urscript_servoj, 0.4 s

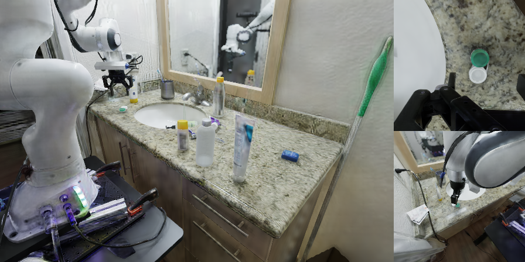R joints 44 15 1 -120 -1 136 1, 410 416 92, 1 0 -100, -69 72 -1, 75. Camera -87 -574 398, 66 60 -44, 68 -74 1
servoj([0.7754, 0.2577, 0.0183, -2.0892, -0.0097, 2.3702, 0.0127])
rq_move(36)

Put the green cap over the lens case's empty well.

servoj([0.7715, 0.2129, 0.0225, -2.0737, -0.0005, 2.2990, 0.0067])
rq_move(0)
